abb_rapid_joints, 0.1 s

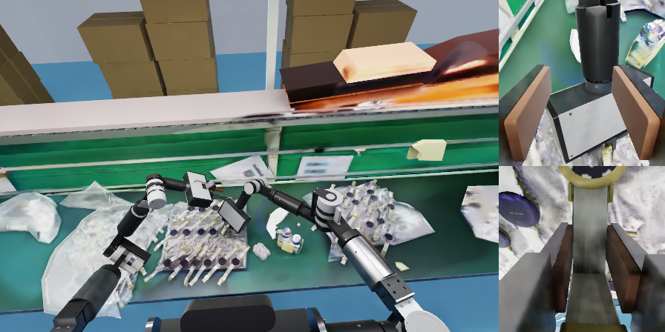R joints -9 106 -3 -30 116 72 86, 516 66 64, -23 47 -85, -75 -65 -16, 17. L joints -146 -90 133 -101 -56 85 3, 563 47 310, 20 -75 -63, -97 -26 0, 34. Camera -58 -39 1146, 68 -3 -73, -7 -100 -2
T_ROB_R: MoveAbsJ [-9.5,105.7,-3.0,-30.4,116.4,72.5,86.1], vmax, fine, tool0;
T_ROB_R: g_MoveTo 16.8;
T_ROB_L: MoveAbsJ [-146.5,-90.4,132.6,-101.2,-56.2,84.5,2.8], vmax, fine, tool0;
T_ROB_L: g_MoveTo 33.9;

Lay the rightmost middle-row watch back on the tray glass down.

T_ROB_R: MoveAbsJ [-10.0,106.2,-3.2,-30.1,116.2,72.1,86.1], vmax, fine, tool0;
T_ROB_R: g_MoveTo 10.6;
T_ROB_L: g_MoveTo 34.0;
